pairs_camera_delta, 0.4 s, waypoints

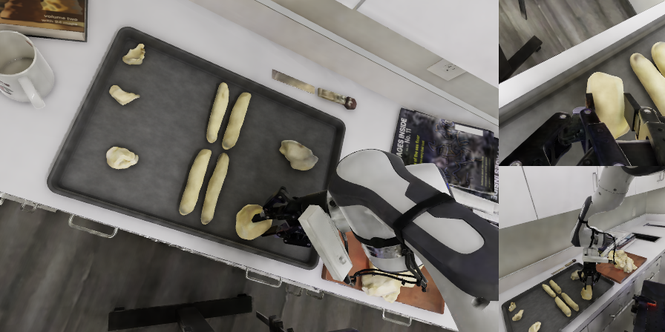R 28 124 682, -78 28 56, -50 -82 -29, 34. Camera 724, 32 -20 -93

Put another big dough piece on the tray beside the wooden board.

position x=-6 y=-6 z=+9 rotation rx=+0.7 ry=-0.5 rz=+1.1 grip=+15
